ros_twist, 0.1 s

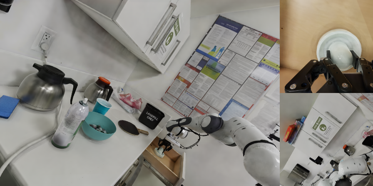R 586 -472 -128, 0 0 -100, 74 67 0, 44. Camera 68 667 380, 70 -70 -14, -53 -65 54

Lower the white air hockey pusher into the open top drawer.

twist: {linear: {x: 0.010, y: -0.001, z: -0.001}, angular: {x: -0.02, y: 0.01, z: 0.03}}
gripper: {position: 0.070}
